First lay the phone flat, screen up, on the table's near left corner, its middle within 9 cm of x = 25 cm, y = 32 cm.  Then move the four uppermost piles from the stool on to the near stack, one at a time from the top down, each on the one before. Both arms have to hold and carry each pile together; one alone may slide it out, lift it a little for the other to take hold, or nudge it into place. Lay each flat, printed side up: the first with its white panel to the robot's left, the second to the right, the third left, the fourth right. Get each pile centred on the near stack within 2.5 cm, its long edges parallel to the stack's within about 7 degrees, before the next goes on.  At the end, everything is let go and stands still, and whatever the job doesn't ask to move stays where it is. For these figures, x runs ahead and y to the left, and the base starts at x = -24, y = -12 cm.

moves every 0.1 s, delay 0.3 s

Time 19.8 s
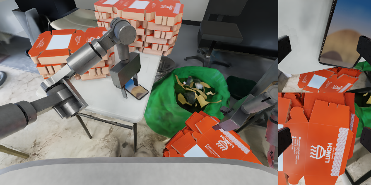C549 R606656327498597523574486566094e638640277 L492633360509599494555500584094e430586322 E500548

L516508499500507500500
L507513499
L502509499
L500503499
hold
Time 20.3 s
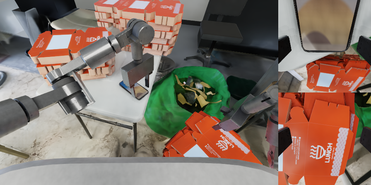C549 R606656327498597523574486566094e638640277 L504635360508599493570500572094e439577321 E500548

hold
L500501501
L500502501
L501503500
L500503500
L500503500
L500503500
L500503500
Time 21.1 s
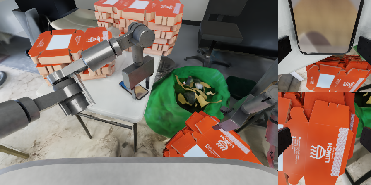C549 R606656327498597523574486566094e638640277 L505637360508599492570500572094e439578321 E500548

L500503500
L499503501
L500503500
hold
L500502500
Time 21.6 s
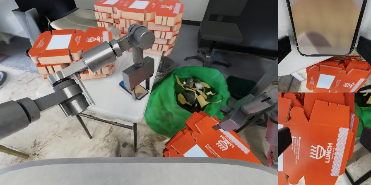C549 R606656327498597523574486566094e638640277 L505638360508599492570500572094e439579321 E500548

L500502501
L500503501
L500503500
L500502500
L500502500
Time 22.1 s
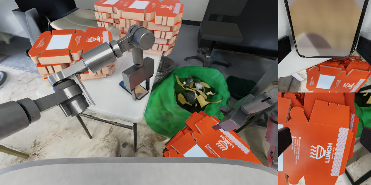C549 R606656327498597523574486566094e638640277 L505639360508599492570500572094e439579321 E500548

L500500500
L500500500
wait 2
L499496500
L499491501
L499484502
L499477502
L499482502
L499488501
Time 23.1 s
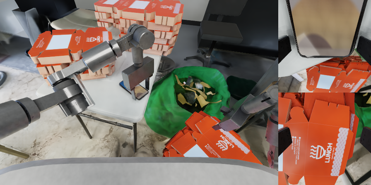C549 R606656327498597523574486566094e638640277 L504637360507599492570500572094e439578321 E500548

L499494500
hold
hold
hold
L500507500
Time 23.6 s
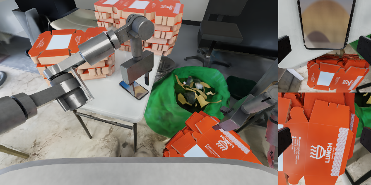C549 R606656327498597523574486566094e638640277 L503631361507599493570500572094e439573322 E500548

L500513499
L501516498
L501516498500501500500
L501509499
L500502500
hold
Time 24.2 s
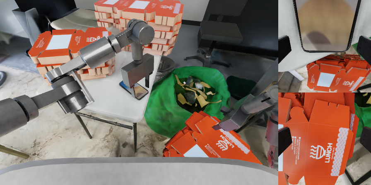C549 R606656327498597523574486566094e638640277 L504635360508599492570500571094e439576321 E500548

hold
L500502500
L500503500
L500503501
L500502501
L500502500
L500503500
hold
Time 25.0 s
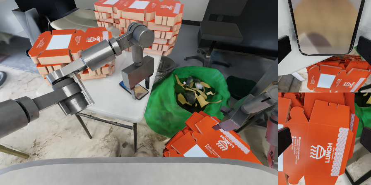C549 R606656327498597523574486566094e638640277 L504637360508599492570500571094e439578321 E500548

L500502500
L499502500
L500502500
L500503500
L500502500
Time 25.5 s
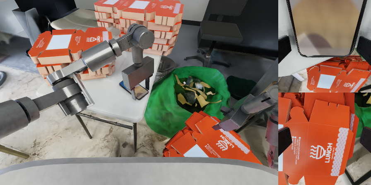C549 R606656327498597523574486566094e638640277 L504638360508599492570500571094e439578321 E500548

L499502500
L500502501
L500503501
L500503500
hold
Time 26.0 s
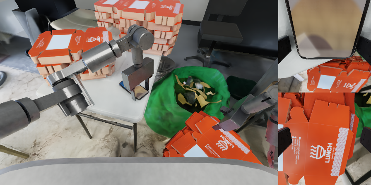C549 R606656327498597523574486566094e638640277 L504639360508599492570500571094e438579321 E500548

L500500500
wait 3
L499496501
L499491501
L499483501
L499477502
L499482502
L499488501
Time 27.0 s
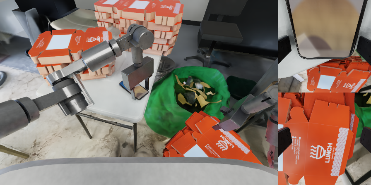C549 R606656327498597523574486566094e638640277 L504637360507599492570500571094e438578321 E500548

L499494500
hold
hold
hold
L501506499
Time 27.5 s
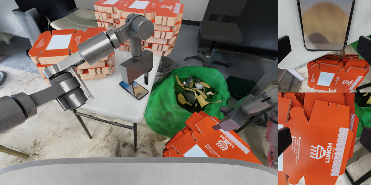C549 R606656327498597523574486566094e638640277 L503630361507599493570500571094e438573322 E500548

L501513498
L502515497
L502515498
L501509499
L500503500
hold
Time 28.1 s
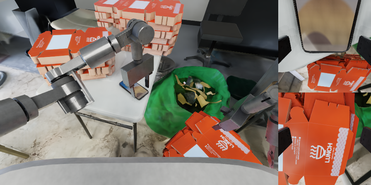C549 R606656327498597523574486566094e638640277 L504635360508599492570500571094e439576321 E500548

hold
L499501500
L499502500
L500502500
L500503500
L500503500
L500503500
L499503500
L499503500
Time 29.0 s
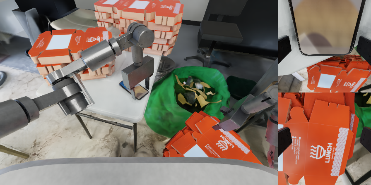C549 R606656327498597523574486566094e638640277 L504637360508599492571500571094e439578321 E500548

L500503500
L500502500
hold
L500502500
L500503500
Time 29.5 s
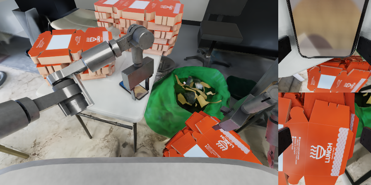C549 R606656327498597523574486566094e638640277 L504639360508599492570500571094e438579321 E500548

L500503501
L500503500
hold
L500501500
L500500500
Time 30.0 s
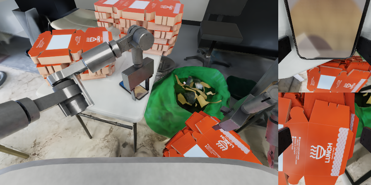C549 R606656327498597523574486566094e638640277 L504640360508599492570500571094e438579321 E500548

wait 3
L500496500
L499491501
L499483502
L498477502
L499482501
L499488501
L499494501
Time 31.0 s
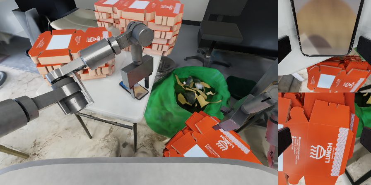C549 R606656327498597523574486566094e638640277 L503635361507599492570500571094e438577321 E500548

hold
hold
hold
L500505501
L499511502
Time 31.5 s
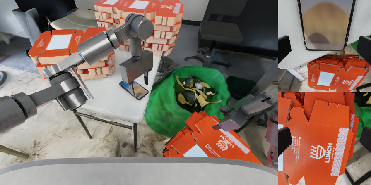C549 R606656327498597523574486566094e638640277 L503630361507599493570500571094e438573322 E500548

L499516502
L500520502
L500516501
L500511499
L501506499
L500502500
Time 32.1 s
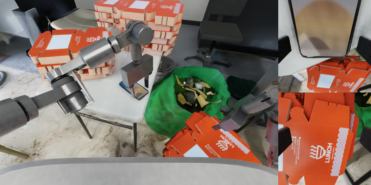C549 R606656327498597523574486566094e638640277 L503637361508599492570500571094e438576321 E500548

hold
hold
L500500500500500500460
L500500500500500500460
L500501500500500500460
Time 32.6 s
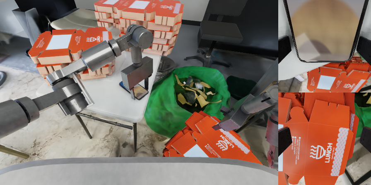C549 R606656327498597523574486566094e638640277 L503639361508599492570500571094e438578321 E500548

L500500500500500500460
L500500500500500500460
hold
hold
L499492500
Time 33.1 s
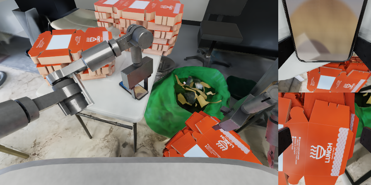C549 R606656327498597523574486566094e638640277 L503639361508599492570500571084e438578321 E500548

L498484499
L486482494500498500490
L474483490499496501490
L456484486498494501490
L443484483498492501490
L435490486498492501490
L433494489499492501490
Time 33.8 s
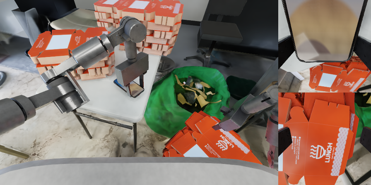C549 R606656327498597523574486566094e638640277 L495631358507599492567501574084e430579323 E500548

L432499492500491501490
L432502494500491500490
L431505495501492500490
L431509495501492500490
L432513495501491499490
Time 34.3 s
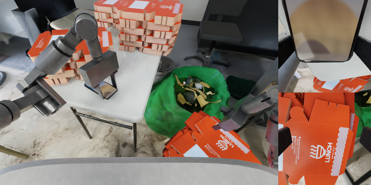C549 R606656327498597523574486566094e638640277 L461626351508599491554503584084e402591324 E500548

L433515494501491499490
L442515494501492500490
L451515495501493500490
L467515506500496500490
L481515516
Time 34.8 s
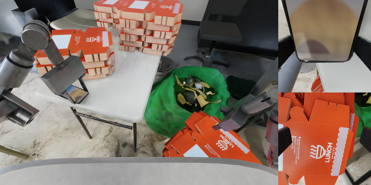C549 R606656327498597523574486566094e638640277 L424631348510599495540501592084e373601316 E500548

L491511516
L497508513
L498504507
hold
hold
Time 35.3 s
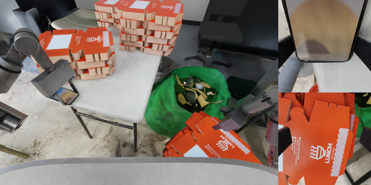C549 R606656327498597523574486566094e638640277 L412638353510599495536501593084e362604310 E500548

hold
L500501500500499500514
L500501500500499500511
L500500500500500500506
hold
